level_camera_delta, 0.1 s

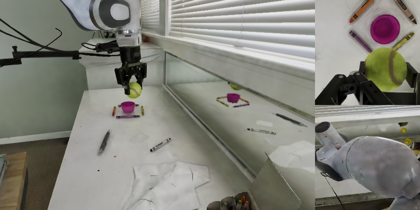R -91 240 749, 4 100 -1, 63 -2 78, 63. Camera 344, 0 37 93, 100 0 0

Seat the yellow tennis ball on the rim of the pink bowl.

R478514528501501504460
